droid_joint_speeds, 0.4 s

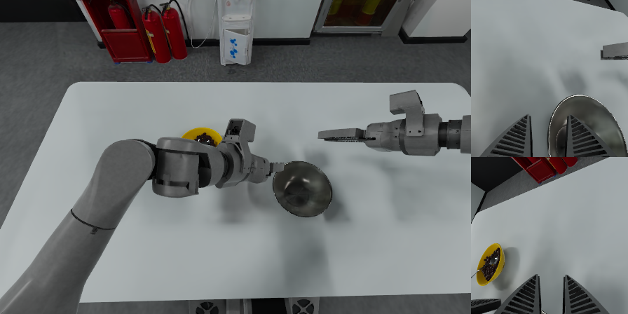R joints -42 -48 -26 -74 94 -71 -1, 646 -180 132, 43 63 -65, 19 -76 -62, 29. L joints 47 34 33 -97 -108 64 38, 573 -24 100, 35 -59 -73, -39 -80 46, 44. Camera 303 98 642, 48 -3 -88, -3 -100 2

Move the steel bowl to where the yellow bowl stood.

[0.00, 0.00, -0.01, 0.01, -0.01, 0.00, 0.01, 0.75, 0.04, -0.01, 0.01, -0.02, 0.06, -0.03, -0.03, 0.62]
